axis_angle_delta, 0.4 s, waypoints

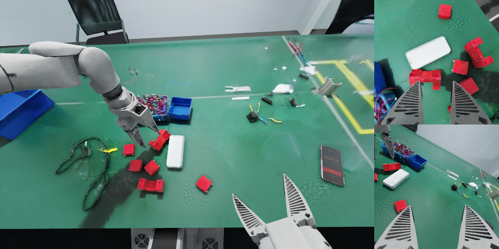R 372 -272 222, 77 0 -63, 31 -87 39, 119. L 575 78 90, -11 -20 -97, -88 48 0, 74. Camera 305 -114 630, 53 6 -85, 5 -100 -5

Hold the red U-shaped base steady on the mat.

left position: 0.4 1.1 -2.2; rotation: -0.62 0.57 -0.55 1.0; gripper: 7.5
